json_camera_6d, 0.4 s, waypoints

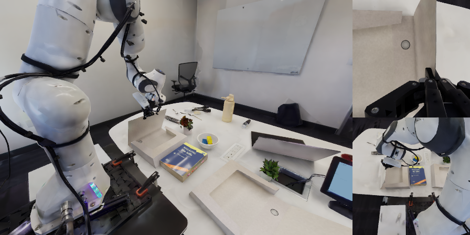R -219 0 981, -38 76 52, -62 -63 47, 2. Camera 644, -2 -90 -44
{"arm": {"position": [-0.219, 0.000, 0.981], "rotation": [-0.685, 0.150, -0.713, -0.623, -0.629, 0.465], "gripper": 0.002}}

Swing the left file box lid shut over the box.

{"arm": {"position": [-0.164, 0.036, 0.940], "rotation": [-0.640, 0.186, -0.745, -0.502, -0.835, 0.223], "gripper": 0.000}}
